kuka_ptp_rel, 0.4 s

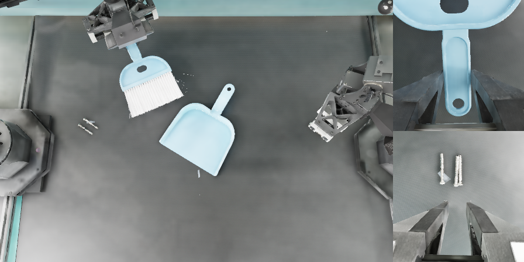R joints -18 -21 51 1 61 -158, 64 -269 96, -1 0 -100, -74 67 0, 15. L joints 45 15 12 -11 69 115, 247 168 80, -19 -6 -98, -41 91 2, 24. Camera -166 -7 806, 27 2 -96, 1 -100 -2

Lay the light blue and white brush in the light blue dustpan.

R: GRIP(15.0)
L: PTP_REL {A1 -8.00, A2 5.42, A3 -9.61, A4 2.48, A5 4.10, A6 4.18}
L: GRIP(0.0)
